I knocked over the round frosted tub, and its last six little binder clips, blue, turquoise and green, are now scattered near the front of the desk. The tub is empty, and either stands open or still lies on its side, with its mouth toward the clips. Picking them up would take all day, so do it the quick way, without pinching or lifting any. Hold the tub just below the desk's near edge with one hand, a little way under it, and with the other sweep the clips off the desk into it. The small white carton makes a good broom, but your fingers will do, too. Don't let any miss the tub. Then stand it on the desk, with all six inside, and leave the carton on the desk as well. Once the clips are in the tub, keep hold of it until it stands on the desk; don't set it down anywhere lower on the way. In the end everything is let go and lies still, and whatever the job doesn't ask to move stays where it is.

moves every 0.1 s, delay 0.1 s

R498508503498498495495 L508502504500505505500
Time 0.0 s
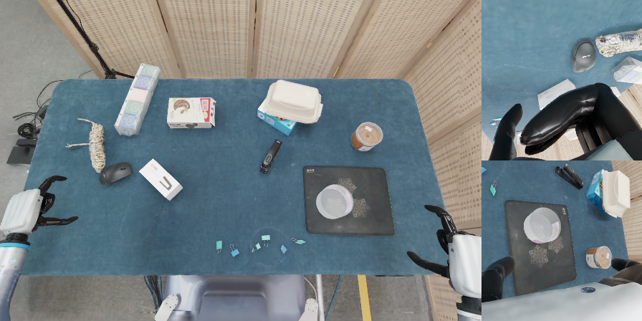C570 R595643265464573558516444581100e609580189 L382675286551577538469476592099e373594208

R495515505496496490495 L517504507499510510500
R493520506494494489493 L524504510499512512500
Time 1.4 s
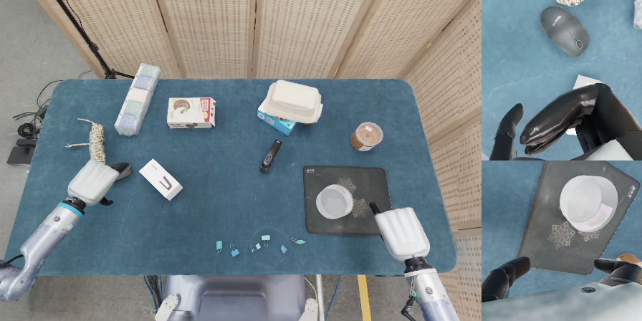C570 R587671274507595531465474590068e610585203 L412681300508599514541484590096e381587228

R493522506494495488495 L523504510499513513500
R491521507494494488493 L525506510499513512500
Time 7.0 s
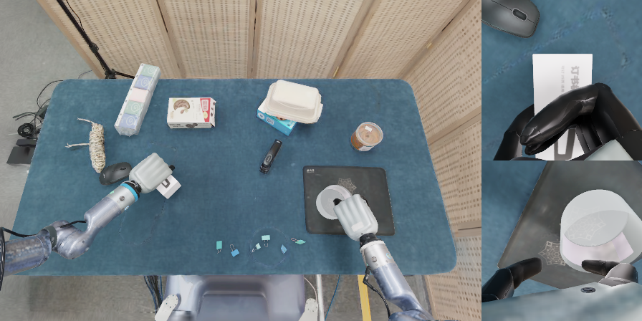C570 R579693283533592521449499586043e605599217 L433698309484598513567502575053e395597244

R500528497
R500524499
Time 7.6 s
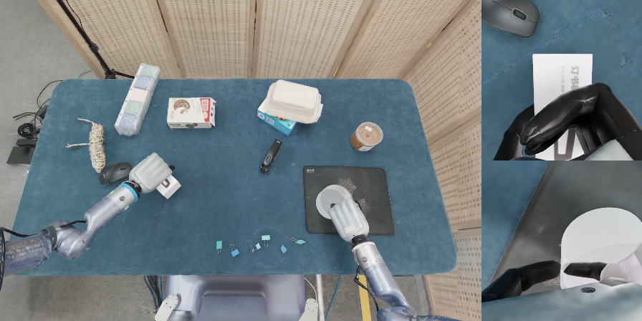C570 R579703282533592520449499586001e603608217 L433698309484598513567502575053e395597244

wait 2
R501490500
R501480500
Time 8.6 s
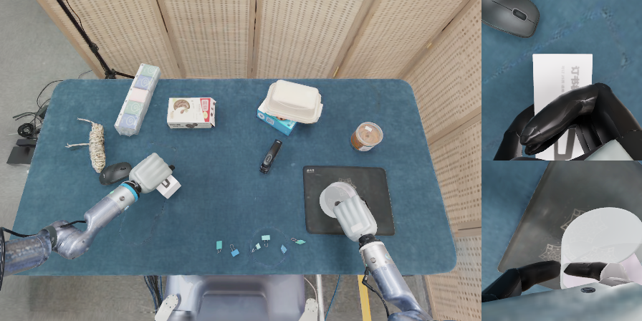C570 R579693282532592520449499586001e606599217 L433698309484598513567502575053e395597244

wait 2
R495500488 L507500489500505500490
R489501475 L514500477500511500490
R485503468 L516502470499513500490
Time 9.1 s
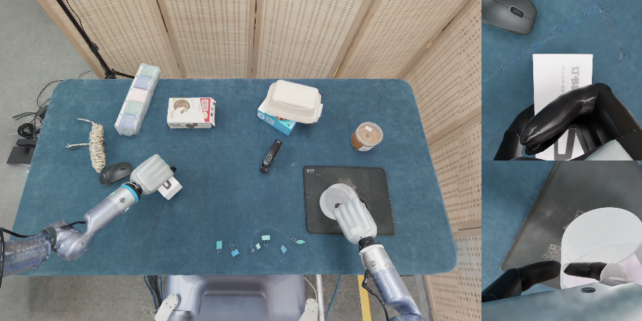C570 R578693279533592521449499586001e606600215 L436697307484598514570501571053e395596243

R486501469500499501500 L514502471499512500490
R486501469 L514501471500512500490
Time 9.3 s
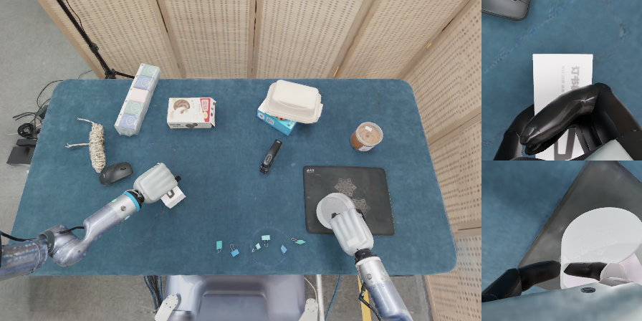C570 R575693272533592521448499586001e607602212 L439698301486598515577501564053e394596243

R485501469 L514501471500513500490
R485501469 L515501471500513500490
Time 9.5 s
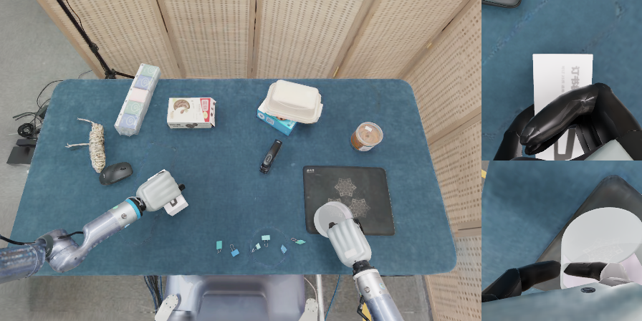C570 R573693266533592521448499585001e607604208 L443698295488598516582501557053e393596243

R486501469 L515501471500513501490
R485502469500499501500 L516501471500513500490
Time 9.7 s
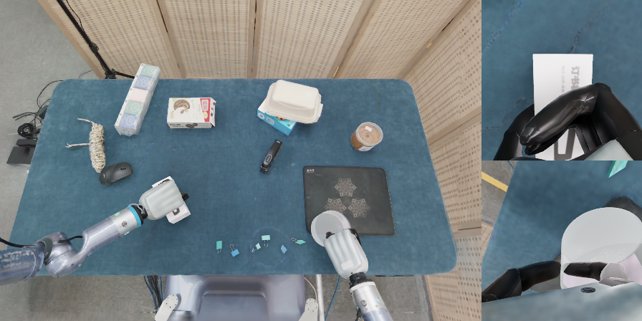C570 R570694259533592521448499585001e607607204 L446698290489598517587501549053e393595243

R485501470 L515500472500513500490
R485501470 L516500471499513500490
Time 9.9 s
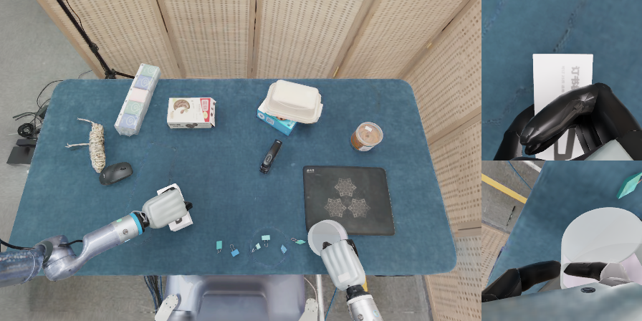C570 R567694253533592521447499585001e607609200 L449698284490598519591501540053e394595243

R485501469 L517500471499513500490
R485501469500499500500 L516500472500513500490
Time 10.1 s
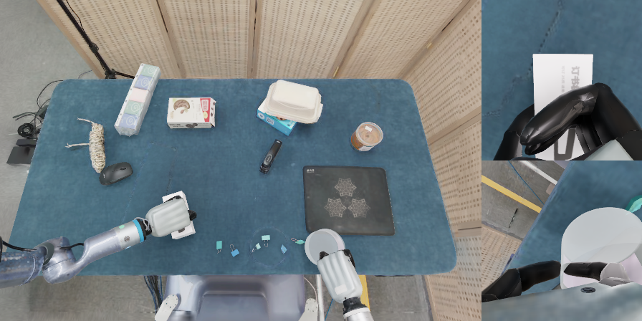C570 R565694246532592521447499585001e606612196 L452698278492598519595501532053e394595243

R486501469 L516501471500513500490
R487501472 L515501472500512500490
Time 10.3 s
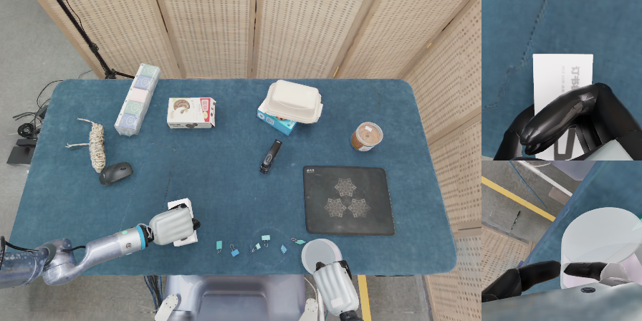C570 R562694240533592521446500584001e605614191 L456698273494598520597501523053e395594244

R489501477 L513500477500510500490
R491500482 L511500482499508500490
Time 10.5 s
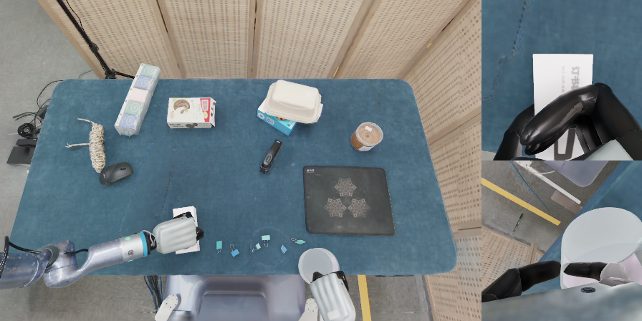C570 R559695234533592521446500584001e604616186 L459698268495598521599501515053e396595245

R495500490 L506501489499504500490
R496500492500499501500 L505501490499503500490
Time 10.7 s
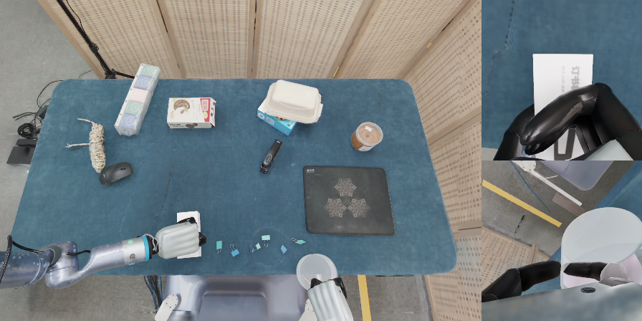C570 R558695231533592521446500584001e603617184 L461698265497598521599501510053e397594245

R496500490 L505501489500504500490
R495501490 L505501489500505500490
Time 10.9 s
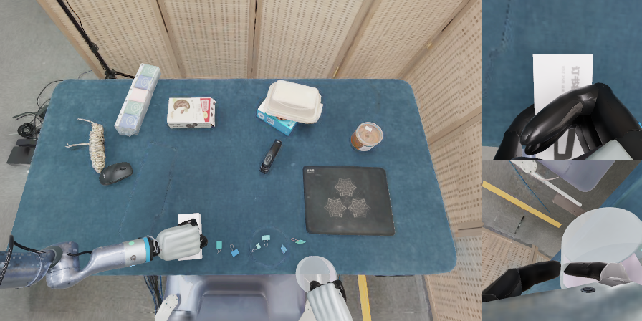C570 R557695229532592521446499584001e603617183 L462698264497598521600501508053e397595246

R495501492 L504501491499503500490
R496500494 L503500493499503500490
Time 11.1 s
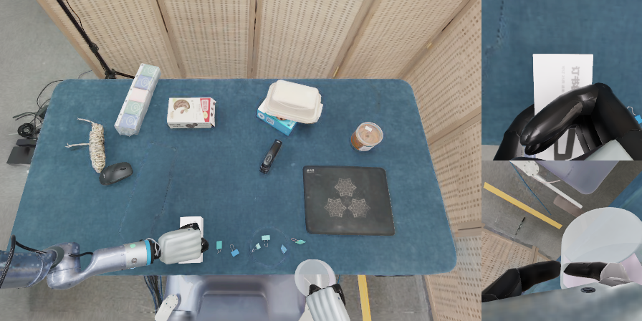C570 R557695227532592521446499584001e602618182 L463698262498598521600501505053e397595246

R497500494 L503500492
R497500494 L503501493500503500490
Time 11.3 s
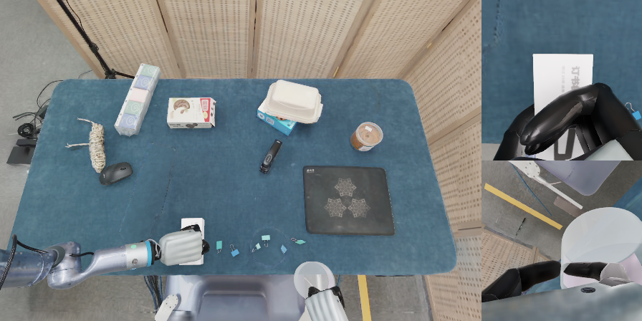C570 R556695226532592521446499584001e602618180 L463698261498598520600501503053e398595246

R496501493 L503501493
R497501496 L502501495500502501490
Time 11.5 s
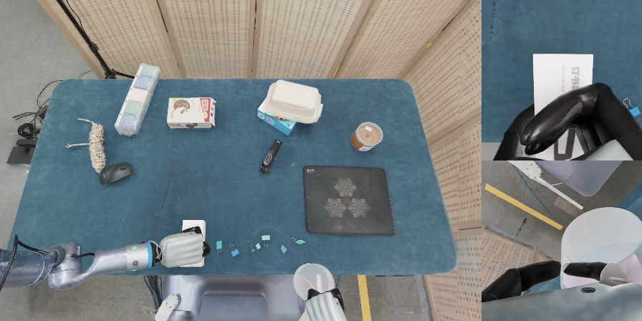C570 R556695225532592521446499584001e601618180 L464698260499598521600501501053e398595246

R498500499 L501500496
hold
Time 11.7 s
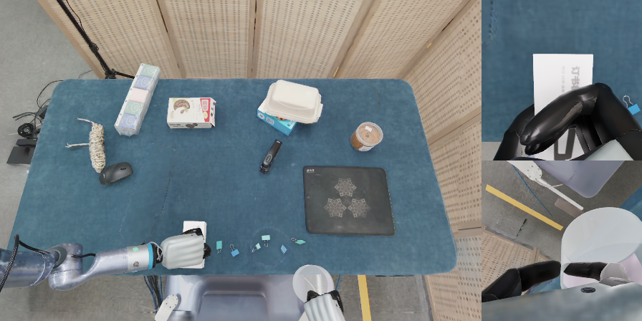C570 R555695224532592521446499584001e601619179 L464698259498598521600502500053e398595247

hold
hold
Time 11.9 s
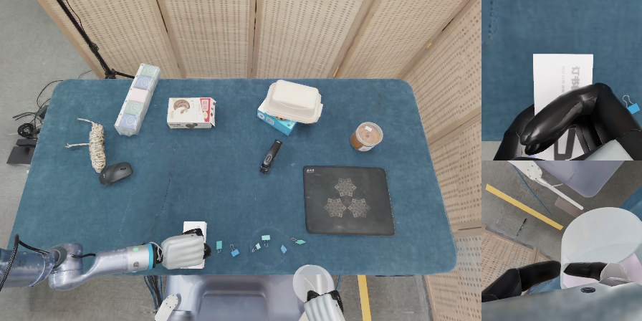C570 R555695224532592521446499584001e601619179 L464698259498598521600502500053e398595247

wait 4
R495501488 L503509499
R490502476500499500500 L507518498
R488510473 L518515498
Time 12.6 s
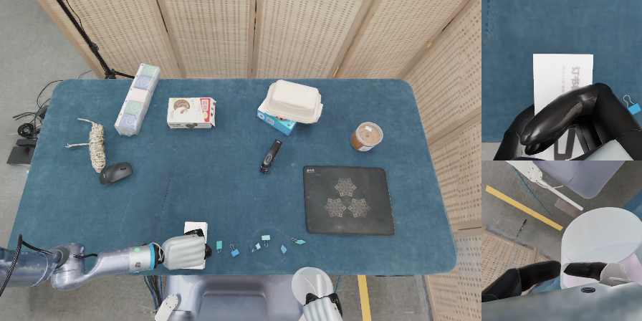C570 R554695221532592522445499584001e600620177 L465700258498598521600502499053e399597247

R490516476 L528506499
R493520485 L534501499
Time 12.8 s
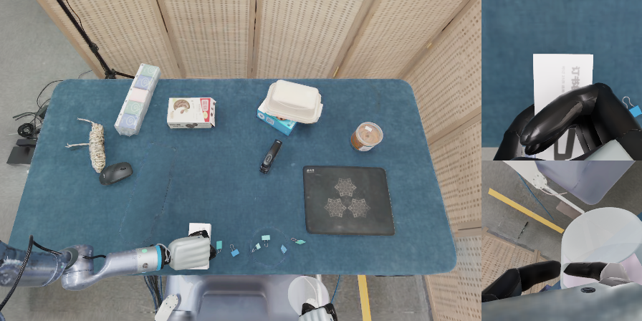C570 R551698215531592522445499583001e597622173 L469703258498598521600503499053e400600247

R497521493 L534500499
R500520498 L534500499
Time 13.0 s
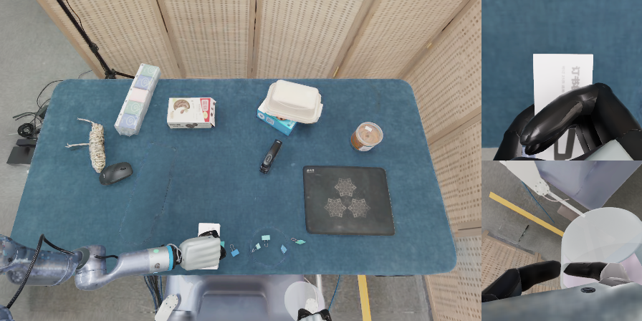C570 R550702213531593522445499583001e594624171 L476703258498598521600502499053e402602248

R501519499 L535500499
R500519500 L534500498
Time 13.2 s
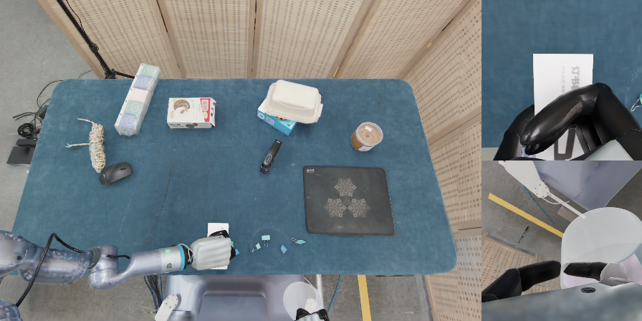C570 R549706212531592522445499583001e592627171 L483703258498598521600502499053e405604249

R500519500 L534499498
R500519501 L534500498
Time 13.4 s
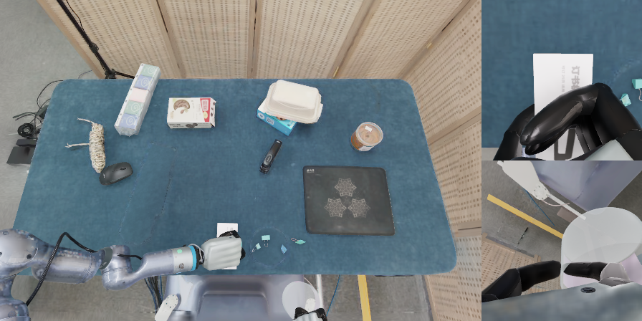C570 R549710212531592522445499583001e590629171 L490703258498598521600502499053e408607250

R501519500 L535500498
R501520500 L534500499
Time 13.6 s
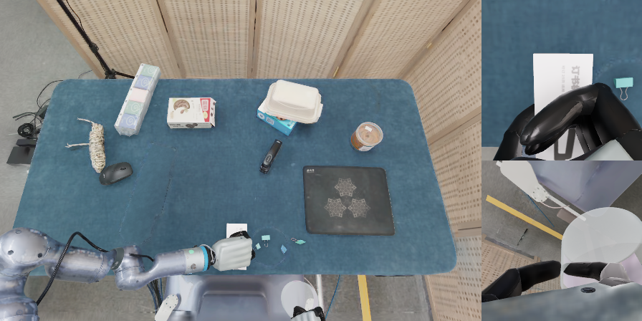C570 R549713212531592522445499583001e588631171 L497703258498598521600502499053e411609251

R501520500 L534500500
R501519500 L534500500
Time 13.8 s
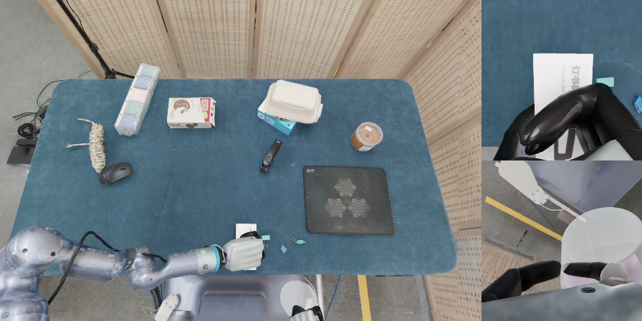C570 R549717212531592522445499583001e586633171 L504703258498598521600502499053e415611252

R501519500 L534500499
R501519500 L534500499
